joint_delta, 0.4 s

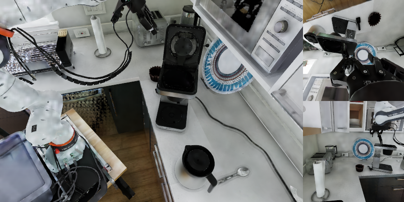R joints -36 -19 31 -108 -16 118 45, 573 -85 460, 38 -43 -82, 72 69 -3, 54. Camera 39 -602 873, 43 44 -79, 71 -70 0

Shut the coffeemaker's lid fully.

R374451620516411498455499
